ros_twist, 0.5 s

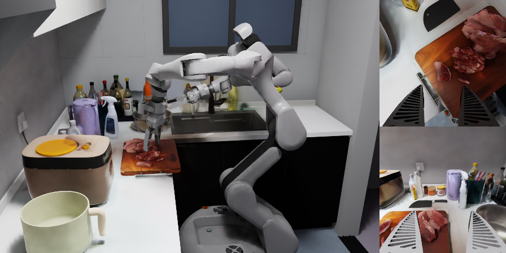R 362 -267 244, 94 0 -35, -1 -100 -2, 119. L 472 73 141, 15 -10 -98, -56 -83 0, 89. Base. Camera 470 1772 855, -10 -93 -34, -99 11 0

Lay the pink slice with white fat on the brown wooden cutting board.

right_twist: {linear: {x: 0.000, y: 0.000, z: 0.000}, angular: {x: 0.00, y: 0.00, z: 0.00}}
right_gripper: {position: 0.119}
left_twist: {linear: {x: -0.003, y: 0.002, z: 0.004}, angular: {x: 0.00, y: 0.01, z: -0.01}}
left_gripper: {position: 0.090}
cmd_vel: {linear: {x: 0.000, y: 0.000}, angular: {z: 0.000}}
